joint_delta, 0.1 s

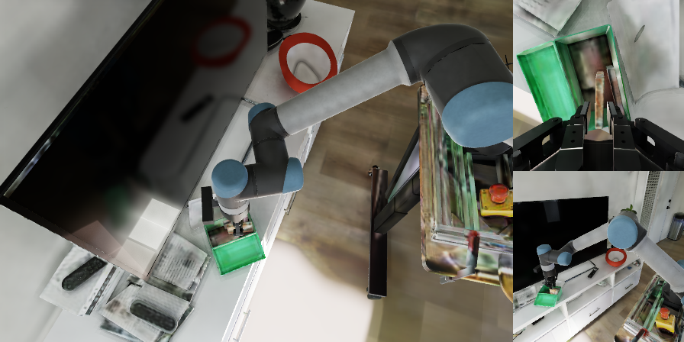R joints -167 -36 68 -122 -90 3, 728 303 307, 0 1 -100, 17 -99 -1, 21. Camera 644 595 1215, 4 -45 -89, -100 -6 -2

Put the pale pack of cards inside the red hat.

R500515505482500499499
